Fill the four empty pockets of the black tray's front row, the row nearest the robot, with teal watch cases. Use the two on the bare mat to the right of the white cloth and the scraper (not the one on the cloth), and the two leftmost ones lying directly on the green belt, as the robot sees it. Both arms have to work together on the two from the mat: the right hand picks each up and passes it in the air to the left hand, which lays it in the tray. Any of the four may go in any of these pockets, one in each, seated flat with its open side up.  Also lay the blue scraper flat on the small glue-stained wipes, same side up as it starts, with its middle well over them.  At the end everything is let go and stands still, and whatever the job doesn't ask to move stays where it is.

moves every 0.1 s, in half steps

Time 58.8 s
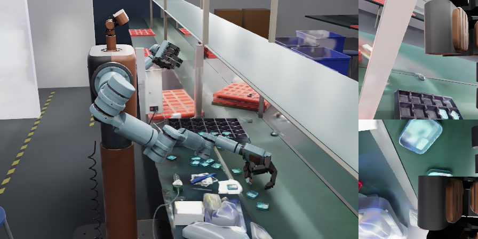C520 R577703618462571441426514566060e489649616 L496626820577563511545458422059e425645844

hold
hold
hold
hold
R495506490500500500493
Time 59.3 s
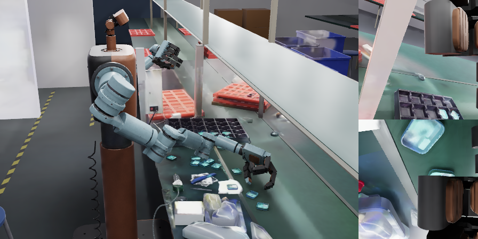C520 R576703617461571442426514566059e489650615 L496626820577563511545458422059e425645844

R487510481500500500493
R484512476
R486512479
R486512479
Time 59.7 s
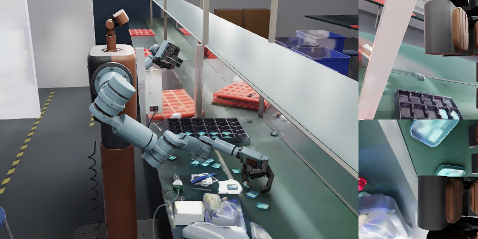C520 R573705613461571442426514566053e489653608 L496626820577563511545458422059e425645844

R485512481
R491514489
R497516495
R501512498
